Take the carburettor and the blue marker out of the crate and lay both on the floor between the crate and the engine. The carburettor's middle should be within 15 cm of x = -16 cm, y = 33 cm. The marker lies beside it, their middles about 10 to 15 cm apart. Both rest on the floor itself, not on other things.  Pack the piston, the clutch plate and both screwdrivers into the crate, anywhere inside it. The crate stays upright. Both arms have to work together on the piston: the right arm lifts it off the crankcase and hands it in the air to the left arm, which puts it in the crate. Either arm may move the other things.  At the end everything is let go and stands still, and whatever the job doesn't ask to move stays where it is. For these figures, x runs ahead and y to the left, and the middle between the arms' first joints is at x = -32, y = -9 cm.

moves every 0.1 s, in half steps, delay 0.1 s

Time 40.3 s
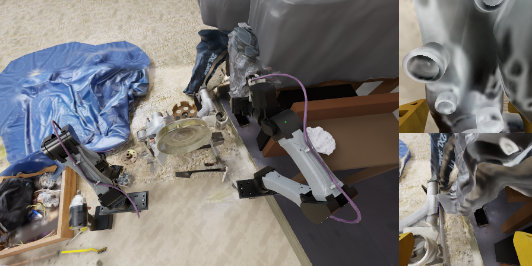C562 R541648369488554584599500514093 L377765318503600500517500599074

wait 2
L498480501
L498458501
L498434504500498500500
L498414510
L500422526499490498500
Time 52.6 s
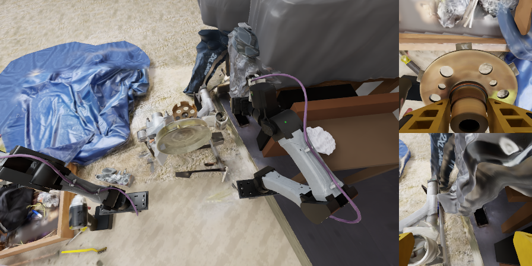C562 R541648369488554584599500514093 L320707301496600504474495596031

L450550430496508501490
L453554427496508501490
L452558426497506503490
L455562426497506503490
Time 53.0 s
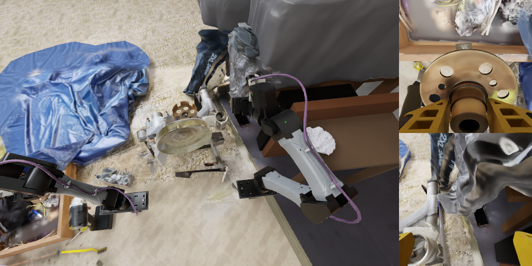C562 R541648369488554584599500514093 L317713290499600503475497597031

L455564426497506503490
L458566426498506501490
L460568426498506501490
L465568425498506501490
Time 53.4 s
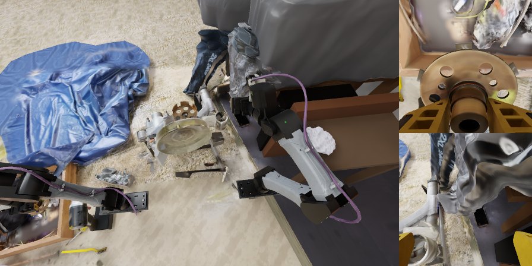C562 R541648369488554584599500514093 L313720278501600502475498597031

L469570427498506501490
L473574432498506501490
L474580436498504501490
L478586448
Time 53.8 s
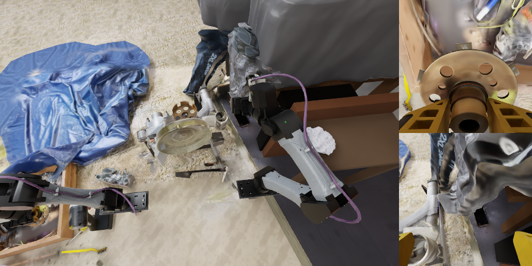C562 R541648369488554584599500514093 L311729268503600503475498597031

L479590458498504501490
L482592471
L484596480
L483596486
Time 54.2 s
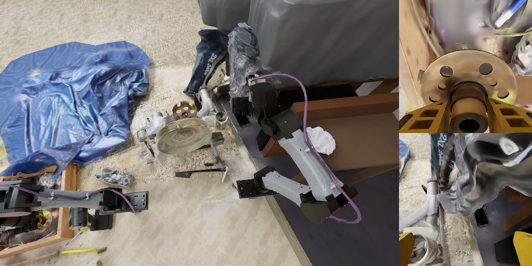C562 R541648369488554584599500514093 L310739263505600503476498597031

L488594489
L494578489
L500572490
L504568492
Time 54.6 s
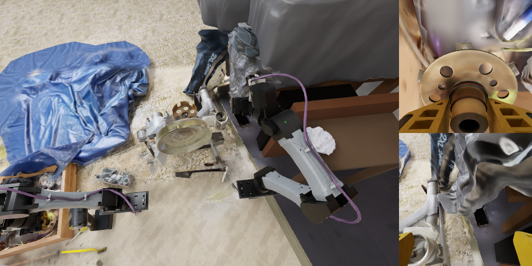C562 R541648369488554584599500514093 L308748262503600502477498597031

L506570492
L512570493
L515560493
L513556494
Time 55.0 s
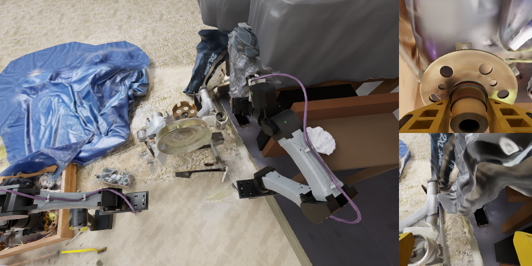C562 R541648369488554584599500514093 L307753262502600502477498597031

L513554494
L515558493
L518560493
L518554493
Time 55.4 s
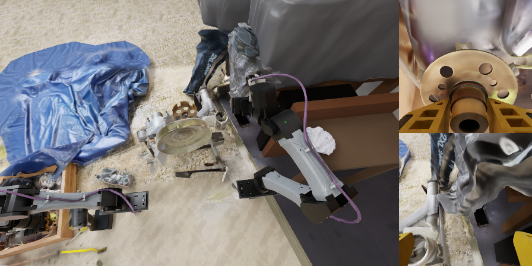C562 R541648369488554584599500514093 L307756262501600502477498597031

L516548495
L515542493
L516540495
L518540493
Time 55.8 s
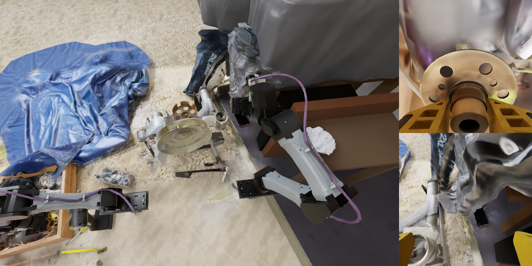C562 R541648369488554584599500514093 L307757262501600502477498597031

L519540495
L519534495
L515522496499500496518
L503506497499500498518
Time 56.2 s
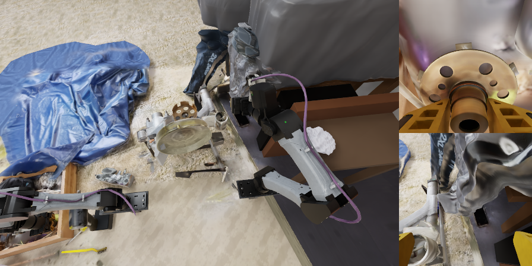C562 R541648369488554584599500514093 L309762261503600503477498597031

L500502497498500501516
hold
L503502497
L504500499
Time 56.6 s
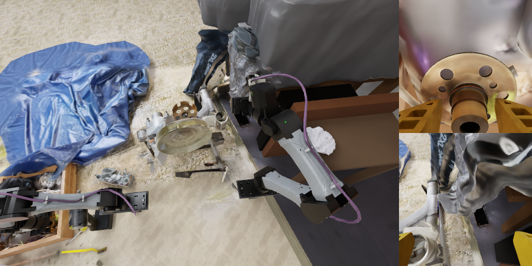C562 R541648369488554584599500514093 L308762261502600502477498597047

hold
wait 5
L500478500
L500456500
L498430501500502500500
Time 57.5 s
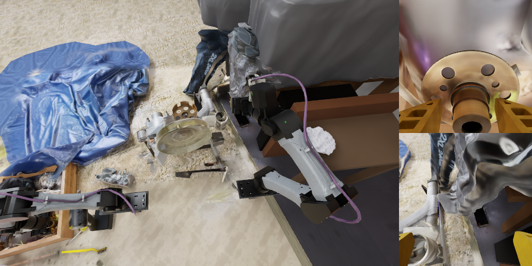C562 R541648369488554584599500514093 L309762261503600502477499597047

L494402502501506502500
L478392505502518509500
L469394510504530515500
L464422516507542515495
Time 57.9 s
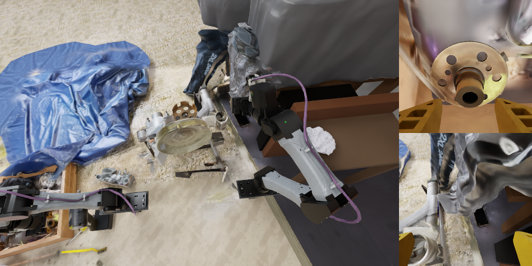C562 R541648369488554584599500514093 L309754261502600502481499598047

L461442522508548516495
L455454527509552521494
L446454529510554525500
L437452531508556529500
